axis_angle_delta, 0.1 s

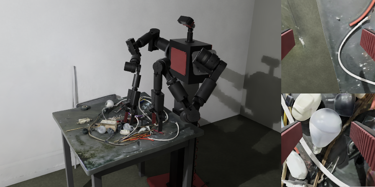R 458 181 52, 28 18 -94, 22 -97 -12, 68. L 372 453 132, -1 -3 -100, -3 -100 3, 86. Camera 939 1739 850, -32 -88 -34, -94 34 0

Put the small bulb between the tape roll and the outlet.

right position: 0.1 0.1 -0.4; gripper: 6.8
left position: 0.0 0.0 0.0; rotation: -0.40 0.46 -0.79 0.1
